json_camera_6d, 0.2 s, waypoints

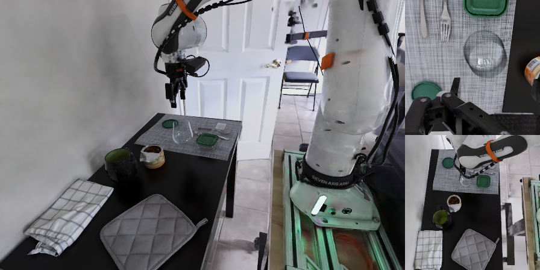R -97 -129 864, 3 85 53, -32 51 -80, 83. Camera 541, -4 -85 -53
{"arm": {"position": [-0.097, -0.129, 0.864], "rotation": [0.946, 0.143, -0.290, -0.322, 0.509, -0.799], "gripper": 0.083}}

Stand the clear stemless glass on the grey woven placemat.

{"arm": {"position": [-0.095, -0.128, 0.864], "rotation": [0.942, 0.143, -0.303, -0.332, 0.511, -0.793], "gripper": 0.084}}
